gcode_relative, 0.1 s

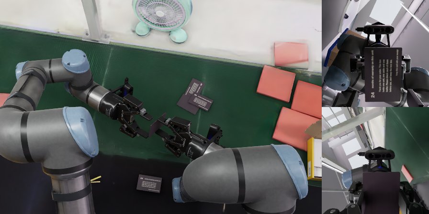R 529 -7 235, 41 90 -14, -44 7 -89, 51. L 516 27 243, -41 -90 15, 46 -6 89, 71. Camera 89 -87 1393, 40 7 -91, 17 -98 0

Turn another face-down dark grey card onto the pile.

T1 G91 G1 X0.0 Y0.0 Z0.0 A0.0 B0.0 C0.0 S40.9
T2 G91 G1 X-0.1 Y-0.6 Z0.2 A0.0 B0.0 C0.0 S70.7
